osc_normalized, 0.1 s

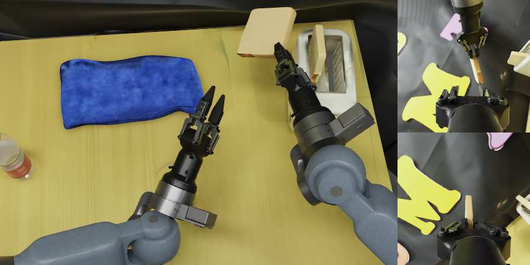R 621 -162 342, 97 17 -20, -5 -62 -78, 10. L 538 -36 308, 86 -45 24, 5 -40 -91, 49. Camera 116 29 1195, 37 -3 -93, -7 -100 0

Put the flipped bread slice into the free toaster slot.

[0.011, -0.105, -0.003, -0.134, 0.067, 0.021, 0.84, 0.004, -0.001, 0.005, 0.000, 0.000, 0.000, 0.03]
